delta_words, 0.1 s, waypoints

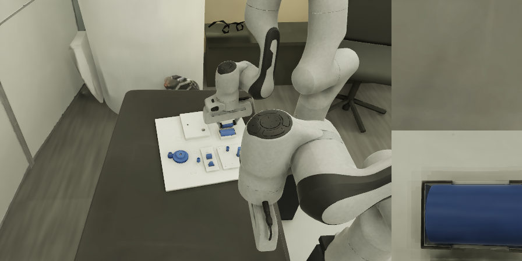R 137 883 927, 9 100 0, -98 8 -20, 49. L 136 615 345, 6 100 -2, -3 3 100, 77. Camera 919, 0 71 71, 100 0 0

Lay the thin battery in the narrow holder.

R left 4 down 1 near 1 tipaway 1 tipleft 1 close 10
